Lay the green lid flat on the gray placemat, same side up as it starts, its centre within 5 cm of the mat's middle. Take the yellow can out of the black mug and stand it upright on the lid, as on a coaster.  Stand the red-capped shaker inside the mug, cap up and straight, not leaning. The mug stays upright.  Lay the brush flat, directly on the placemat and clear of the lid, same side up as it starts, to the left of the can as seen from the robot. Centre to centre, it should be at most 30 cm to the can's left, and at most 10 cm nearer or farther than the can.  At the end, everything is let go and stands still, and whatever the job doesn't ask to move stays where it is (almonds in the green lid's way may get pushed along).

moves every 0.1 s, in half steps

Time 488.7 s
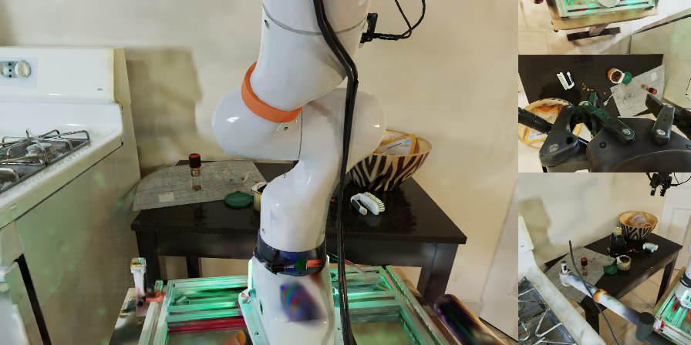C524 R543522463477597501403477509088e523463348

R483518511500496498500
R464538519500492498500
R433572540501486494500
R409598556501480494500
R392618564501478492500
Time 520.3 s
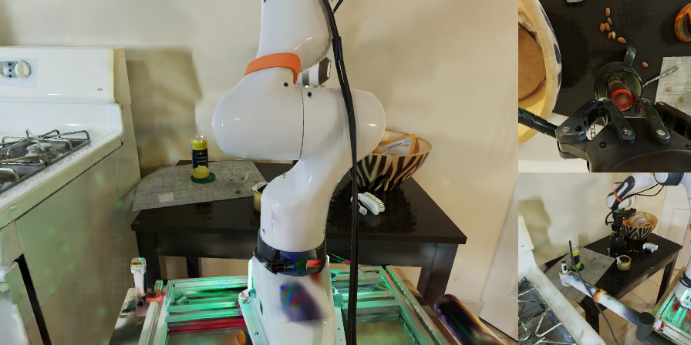C524 R543603530500600499403500475038e519478431

R497502496
R499500494
R499500494
R499500494
R499500494
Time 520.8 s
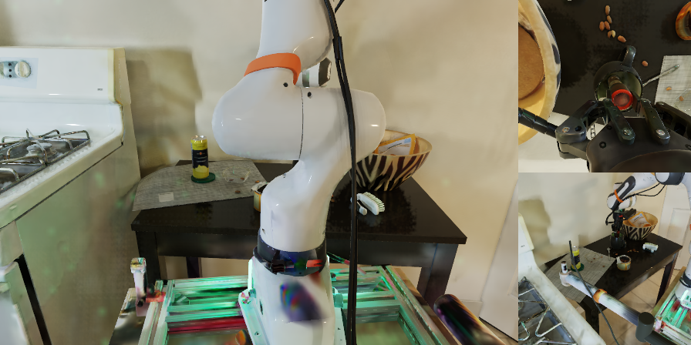C524 R543603530500600500403500475038e520477430

R499500494
R499500496
hold
hold
hold
R500500498500500498523
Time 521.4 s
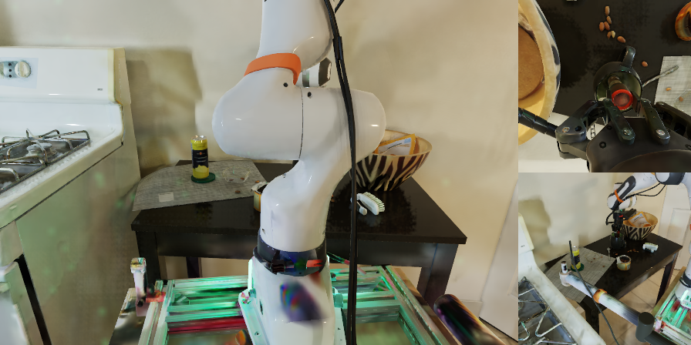C524 R543603530500600500403500475038e520477430

R500500498500500500523
R500500498500500498523
R500498500500500498517
R500470502500500498507
R500446500
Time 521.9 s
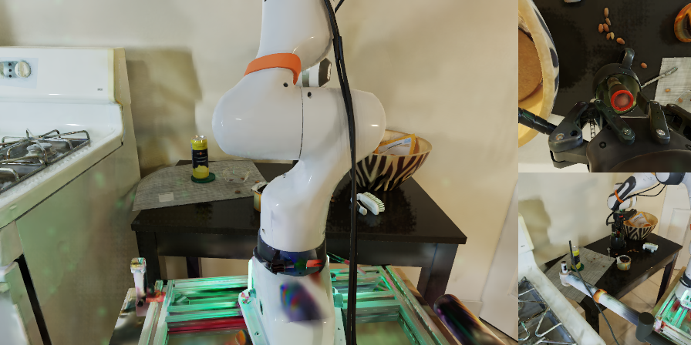C524 R543603529499600500403499475062e520476429

R510416484
R521394467
R554400427
R581414393
R603442364
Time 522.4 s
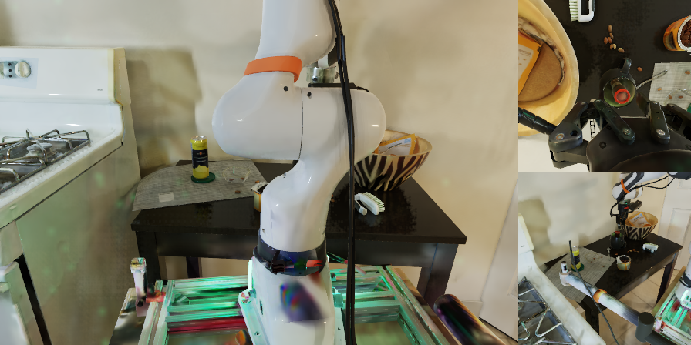C524 R550587522500600501403500475062e521469418

R609460349
R609480345498498498526
R605490347498498500526
R600514356500498498524
R599534364502498498514
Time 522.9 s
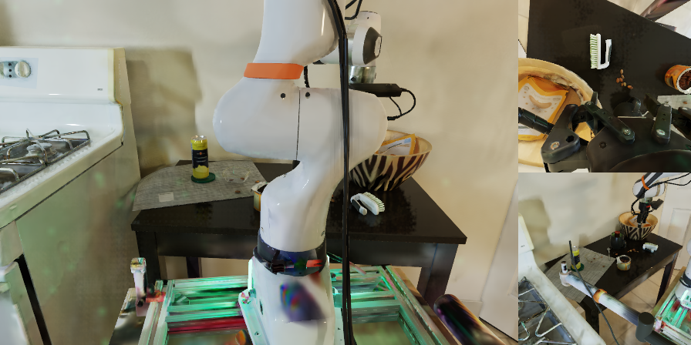C524 R571586495498600499403498476086e526462403

R588574382503498495505
R576604400
R555628431
R541644460
R529626488
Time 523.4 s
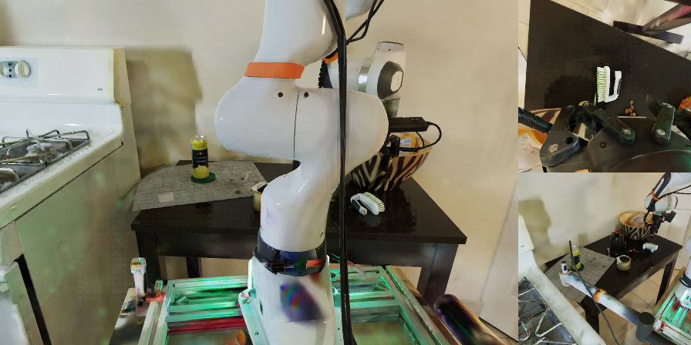C524 R581605476499600500403499475088e529463404

R525606502
R520568513
R519536517
R521512521
R522500523
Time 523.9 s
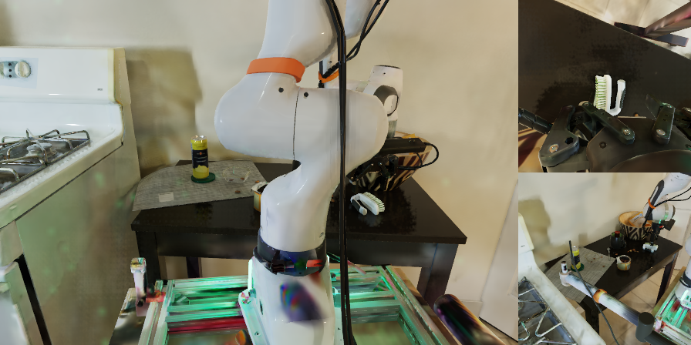C524 R581616475500600499403499475088e531467413

R522498523
R517502518
R512506510
R505508505
R502506502
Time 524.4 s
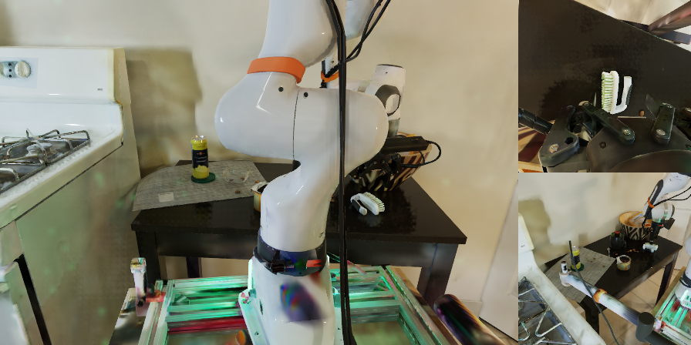C524 R584616478500600500403500475088e532468414

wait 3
R498496498
R498496498
R498496498
R498496498
R498496498
R498496498
R498518498
R498542498
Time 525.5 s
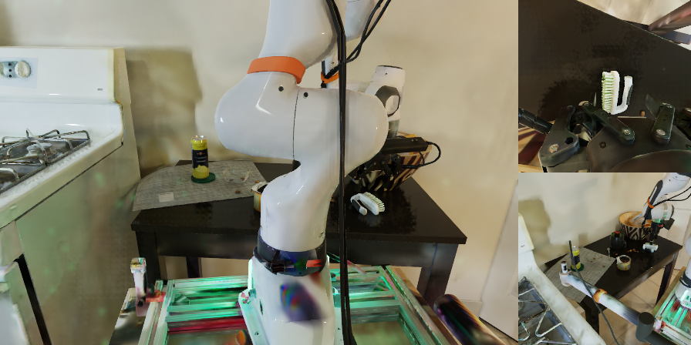C524 R584617478500600500403500475088e532469416

R499564496
R501582494
R503586492
R503580495
R504556501
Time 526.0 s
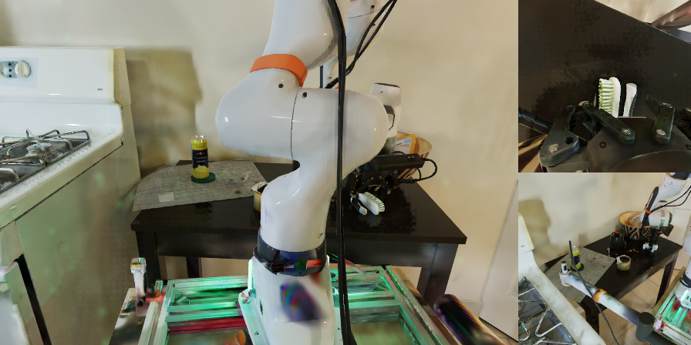C524 R583628476500600500403500475088e535473422

R507534505
R507518507500498500460
R505510507500498500460
R505508505500500500460
R503510506500500500460
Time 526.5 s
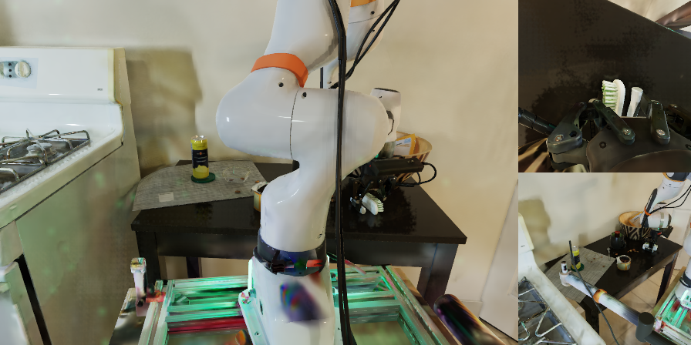C524 R584630477500600500403500475063e536475424

R503510504498500500460
R502510502498500500460
R495490491498500500460
R487468482498500500460
R452436473
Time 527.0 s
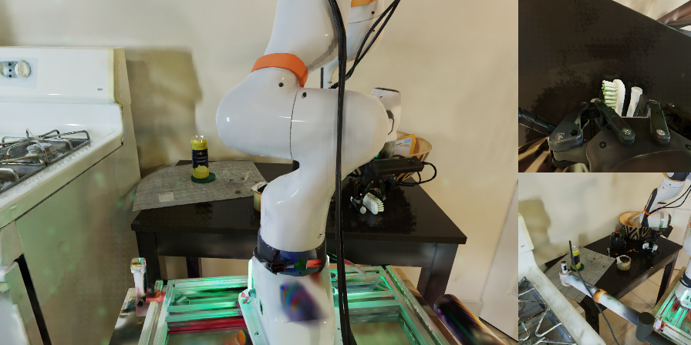C524 R584630477500600501403501475060e535474423

R416404464498500498490
R371386472
R336382484
R318394496500504502490
R316408501
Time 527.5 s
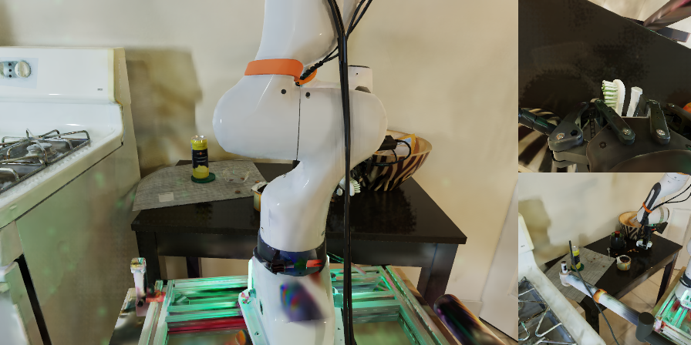C524 R562615480503600501404503473060e525465411

R320420502
R327428505498504500490
R331432508
R334434510497506496490
R338436512497506496490
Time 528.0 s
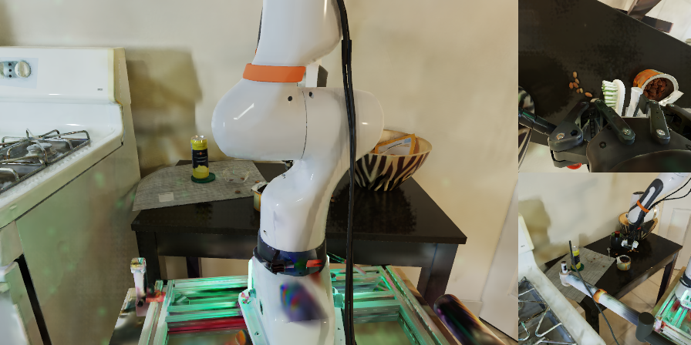C524 R529604487502600502404502472060e519461400

R343436515497506494490
R347434520497506494490
R350434524497506492490
R352436528497506492490
R353436530497506492490
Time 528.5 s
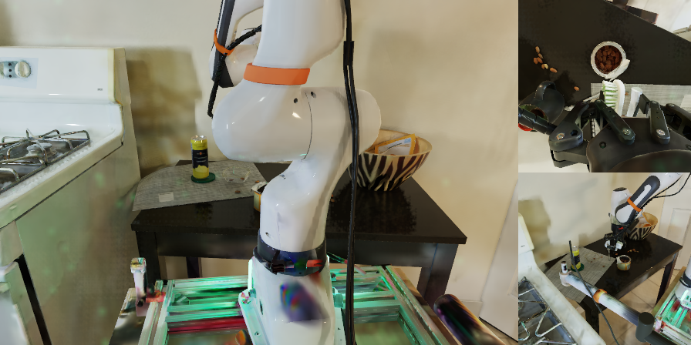C524 R497594494502600503404503473060e513460397

R355440531497506490490
R356444535497506490490
R356448537497506490490
R356452541496506488490
R357454545496506488490
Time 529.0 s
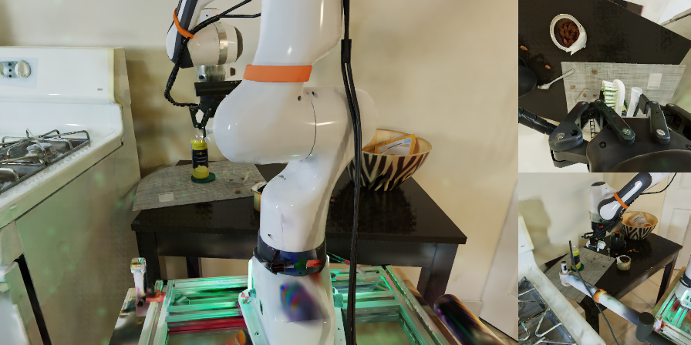C524 R466583500502600503404503472060e506462401

R357454547496506486490
R354470552496506486490
R353486556498508486490
R370538553498508486490
R388584549500508486490
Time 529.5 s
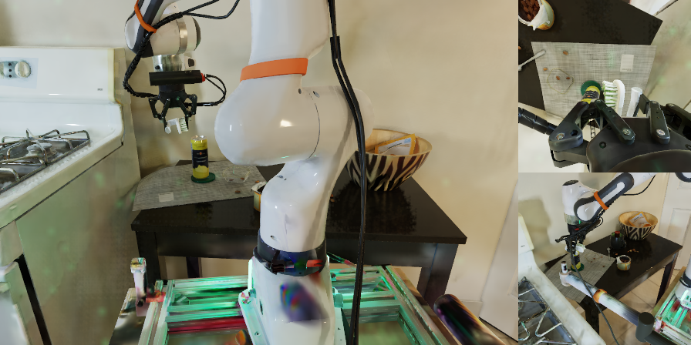C524 R436580507503600502404503472060e496469413

R431632536500508486490
R462658530500506488490
R488668526503506490490
R501668522505506491490
R507648519507506491490
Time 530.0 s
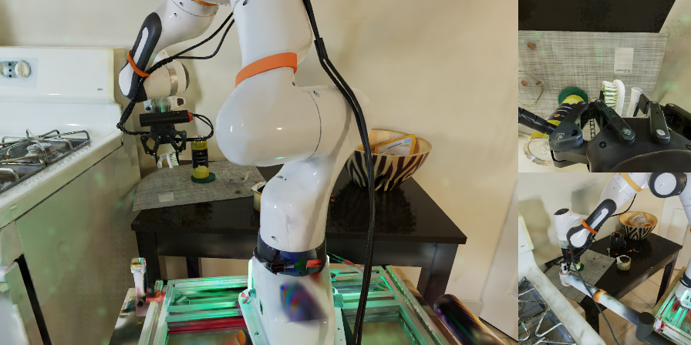C524 R428612509505600499404504473060e486483428

R507628517507506491490
R506590515507504491490
R504560516507504491490
R504536516509504493490
R504524516509504493490
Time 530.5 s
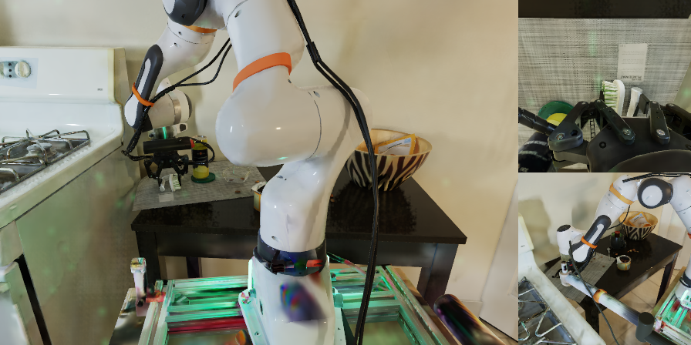C524 R428629510505600499404504473060e482493435

R506512513509502491490
R510512511507502491490
R510512511507502491490
R510512511507504491490
R509512509507504491490
R509512509507504491490
R509510507505502491490
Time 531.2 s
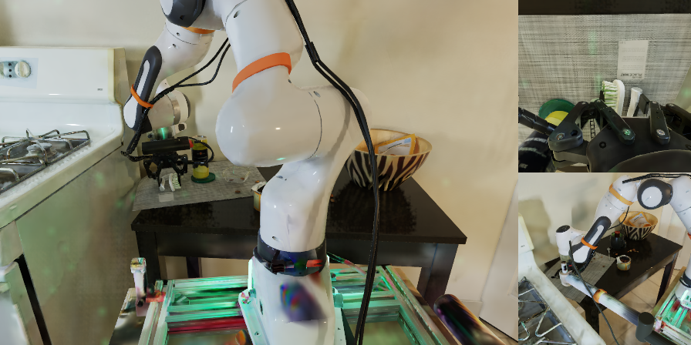C524 R428629511506600501404506474060e481493434

R509510507503502493490
R509510505
R511510504
R511510504
R511510504
R511510504
R511510504
R511510504
R511510504
R511510504501502496522
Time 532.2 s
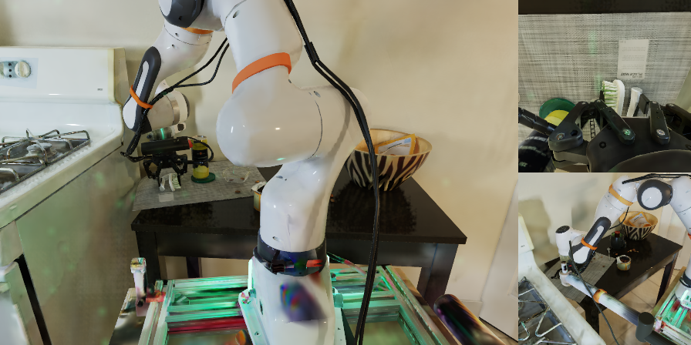C524 R428629511507600501404507474060e480493434

R510510503501502496522
R510510503501502496522
R509506505502502498515
R500474502502502500506
R497448494
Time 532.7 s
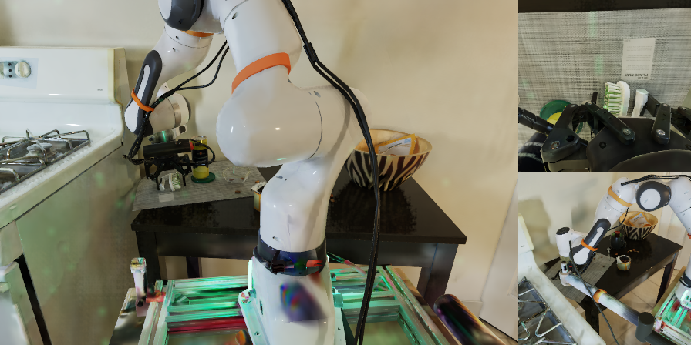C524 R429631512508600502404508475082e480494435

R497416490
R498386486
R501352478
R502332469
R502348469495500497500
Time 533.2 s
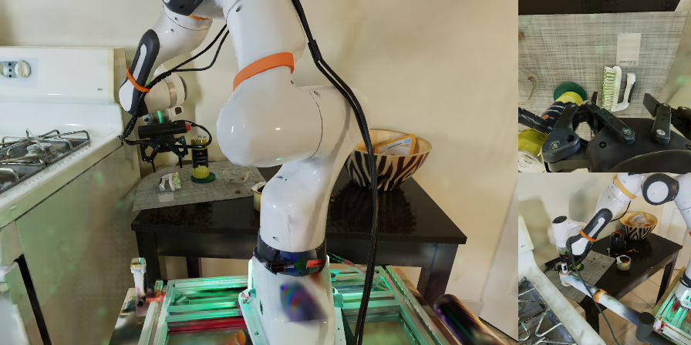C524 R426614514508600505404509475082e482487430

R500374470493500497500
R502420469492500499500
R504454471492502499500
R504476473492502499500
R504482473492502501500
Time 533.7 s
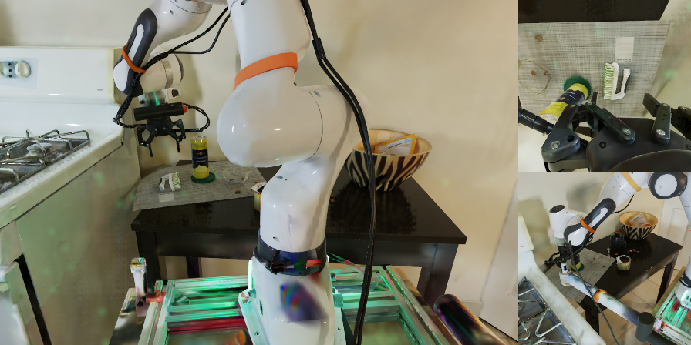C524 R426603514509599505404510475082e484482426

R504482473492502501500
R504482473492502501500
R503482477494500501500
R504482483
R504486487
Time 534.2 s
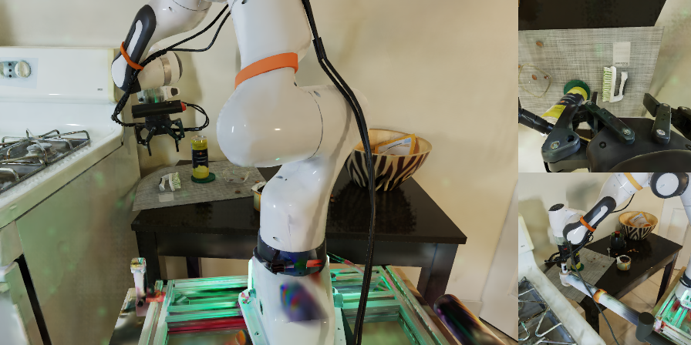C524 R425601512509600503403509476082e485481425

R507494491
R507500495
R506504497
R502504502
R498504502
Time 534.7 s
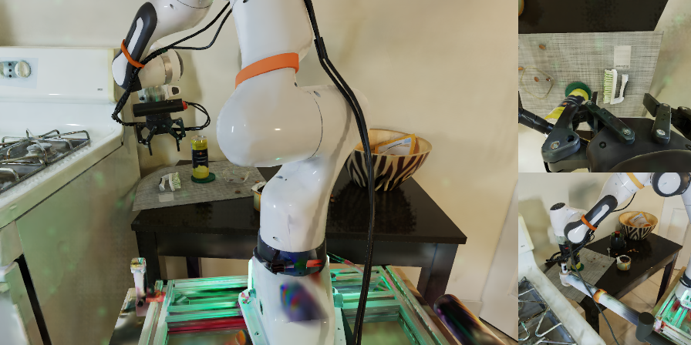C524 R427600510509600502404509475082e486480424

R497502505
R497502505
R497500505
R497500505
R497500505
R497500505
R497500505
R497502505
hold
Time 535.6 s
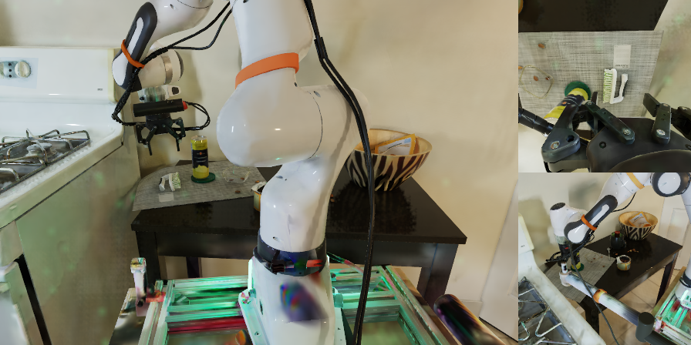C524 R426600511508600502404509475082e486480424

hold
hold
hold
hold
hold
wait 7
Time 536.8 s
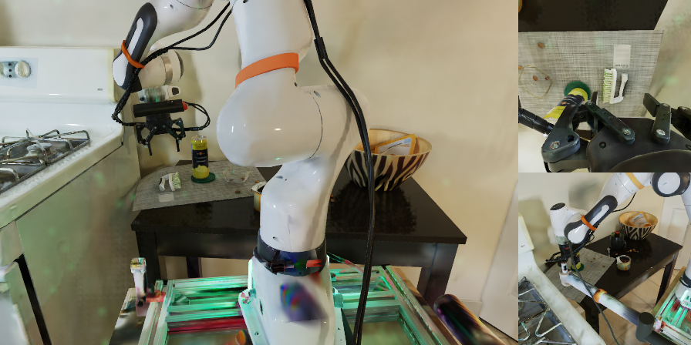C524 R426601511508600502404509475082e486480425

done
